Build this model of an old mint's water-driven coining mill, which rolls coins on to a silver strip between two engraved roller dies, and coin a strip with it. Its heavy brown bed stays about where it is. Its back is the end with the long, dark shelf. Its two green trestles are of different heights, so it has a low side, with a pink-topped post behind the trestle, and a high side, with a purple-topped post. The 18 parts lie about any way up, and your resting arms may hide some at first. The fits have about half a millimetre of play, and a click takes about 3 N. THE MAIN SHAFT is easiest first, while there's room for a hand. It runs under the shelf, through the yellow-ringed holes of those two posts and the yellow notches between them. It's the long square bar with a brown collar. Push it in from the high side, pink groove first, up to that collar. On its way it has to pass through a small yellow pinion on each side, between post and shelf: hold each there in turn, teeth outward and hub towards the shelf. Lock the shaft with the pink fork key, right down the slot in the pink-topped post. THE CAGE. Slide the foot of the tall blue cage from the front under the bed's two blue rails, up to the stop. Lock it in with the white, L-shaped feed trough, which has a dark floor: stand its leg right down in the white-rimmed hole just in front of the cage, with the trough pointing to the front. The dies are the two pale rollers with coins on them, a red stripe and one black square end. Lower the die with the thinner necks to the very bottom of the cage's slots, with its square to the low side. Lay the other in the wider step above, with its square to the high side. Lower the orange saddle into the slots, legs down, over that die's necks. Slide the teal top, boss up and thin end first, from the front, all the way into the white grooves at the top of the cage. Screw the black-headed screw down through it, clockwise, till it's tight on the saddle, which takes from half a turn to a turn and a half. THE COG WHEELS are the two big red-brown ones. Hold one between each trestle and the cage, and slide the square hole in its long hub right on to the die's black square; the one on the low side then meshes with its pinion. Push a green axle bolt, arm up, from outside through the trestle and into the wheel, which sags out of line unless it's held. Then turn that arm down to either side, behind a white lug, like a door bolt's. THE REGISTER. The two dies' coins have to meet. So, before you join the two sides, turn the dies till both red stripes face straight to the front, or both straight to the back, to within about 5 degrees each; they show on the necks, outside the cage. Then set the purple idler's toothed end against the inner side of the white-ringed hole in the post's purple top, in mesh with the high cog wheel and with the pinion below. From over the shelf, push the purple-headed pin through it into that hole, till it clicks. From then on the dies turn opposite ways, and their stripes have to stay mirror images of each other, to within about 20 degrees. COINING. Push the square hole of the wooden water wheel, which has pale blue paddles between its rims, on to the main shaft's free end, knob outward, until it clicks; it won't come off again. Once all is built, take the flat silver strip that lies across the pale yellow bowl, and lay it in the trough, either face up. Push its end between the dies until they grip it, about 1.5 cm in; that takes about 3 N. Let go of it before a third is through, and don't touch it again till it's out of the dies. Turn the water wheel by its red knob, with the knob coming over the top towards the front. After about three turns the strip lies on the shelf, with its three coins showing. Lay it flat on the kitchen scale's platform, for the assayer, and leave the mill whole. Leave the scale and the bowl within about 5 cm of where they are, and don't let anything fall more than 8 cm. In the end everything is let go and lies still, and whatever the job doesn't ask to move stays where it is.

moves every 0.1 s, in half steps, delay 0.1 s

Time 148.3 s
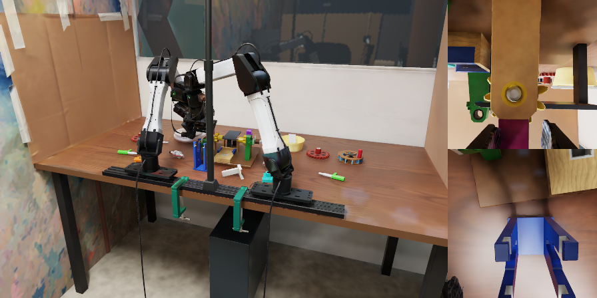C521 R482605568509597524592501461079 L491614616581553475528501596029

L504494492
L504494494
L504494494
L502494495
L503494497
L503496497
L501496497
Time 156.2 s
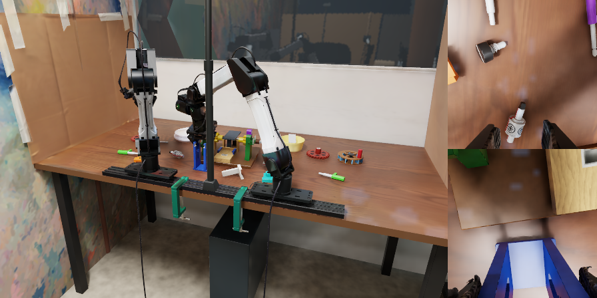C521 R485619571511597522592498460054 L421589599494597524529479593029

R500388517506498506490
R514384538510496511490
R532390546513494512490
R550402550510492511490
R556408550512488509490
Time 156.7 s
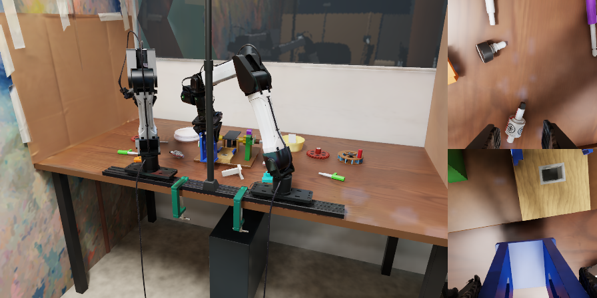C521 R492609573515597518592493460054 L421589599494597524529479593029

R543418542512486509490
R539434537510488509490
R536448536509488507490
R525454527509492507490
R514470521509494507490
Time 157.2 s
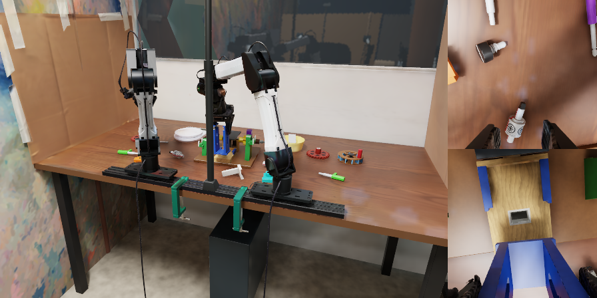C521 R504604580514598517593493463054 L421589599494597524529479593029

R502482516511494507490
R500492513509496507490
R505492509508498504490
R503488509508500504490
R500486511508500505490
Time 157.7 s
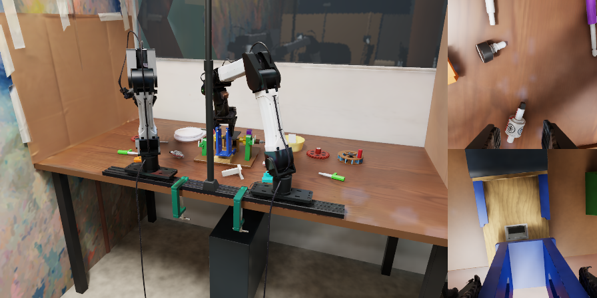C521 R506607583513598518594494465054 L421589599494597524529479593029

R498488511508500505490
R497490510508498504490
R497492510508498504490
R497492510506498504490
R498488507506500504490
